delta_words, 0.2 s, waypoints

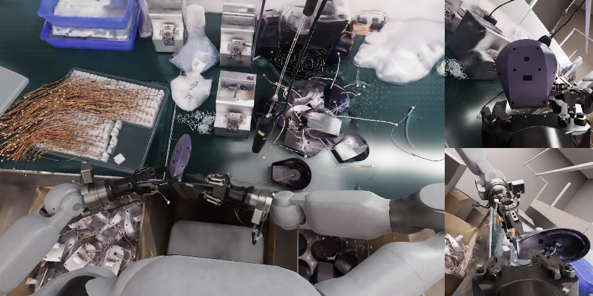R -98 761 175, -95 9 31, 20 -60 77, 29. L -146 763 196, 93 20 31, 37 -64 -67, 71. Camera 890, 0 94 34, 100 0 0

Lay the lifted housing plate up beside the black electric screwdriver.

R right 35 down 2 near 6 tipaway 2 ccw 3 tipright 7 open 1 L right 14 down 6 away 8 tipaway 3 cw 5 tipleft 7 close 41
